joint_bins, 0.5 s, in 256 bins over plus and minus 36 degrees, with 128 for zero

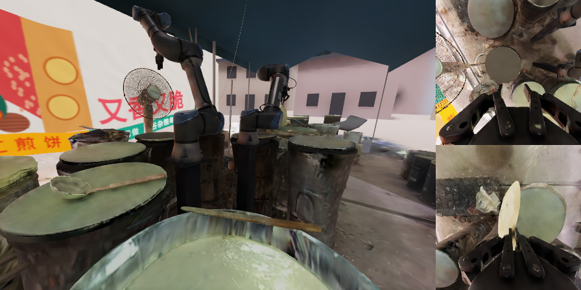R joints -160 -129 -44 -96 90 7, 137 -1006 305, 0 -1 -100, -98 -22 0, 9. L joints -94 -118 -23 -130 90 95, 588 71 555, 0 1 -100, -98 17 0, 52. Camera -667 684 288, 70 -68 -23, -69 -72 0

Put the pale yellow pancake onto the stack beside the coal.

71 120 73 191 128 120 0 128 128 128 128 128 128 152
